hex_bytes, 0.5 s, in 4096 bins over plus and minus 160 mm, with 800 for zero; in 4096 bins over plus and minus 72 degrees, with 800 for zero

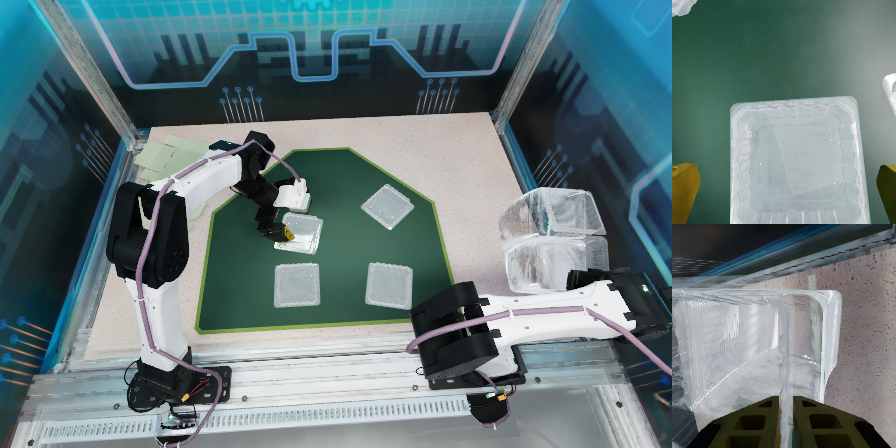R 450 650 272, 22 75 62, -5 65 -76, 5. L -96 738 481, 57 82 -7, -23 7 -97, 92. Camera 824, 0 85 53, 100 0 0

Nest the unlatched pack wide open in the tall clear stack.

8008048097F2805808FFF800800800800800800002
